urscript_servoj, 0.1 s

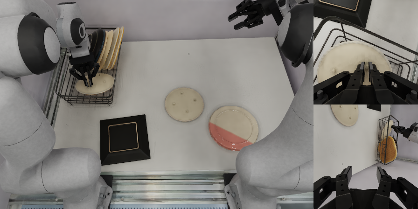R joints -3 19 -15 -104 54 96 98, 594 -285 286, -1 79 -61, 0 61 79, 48. L joints 5 15 -1 -127 1 117 117, 439 335 116, -41 -2 -91, -33 94 13, 8. Camera -154 5 973, 48 3 -87, -1 -100 -4
servoj([-0.0485, 0.3374, -0.2566, -1.8213, 0.9385, 1.6707, 1.7029]) # right
rq_move(110) # right
servoj([0.0857, 0.2651, -0.0154, -2.2112, 0.0137, 2.0498, 2.0487]) # left
rq_move(232) # left

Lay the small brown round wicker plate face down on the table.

servoj([0.0655, 0.3122, -0.0066, -2.0527, 0.0469, 1.7896, 2.0032]) # left
rq_move(255) # left
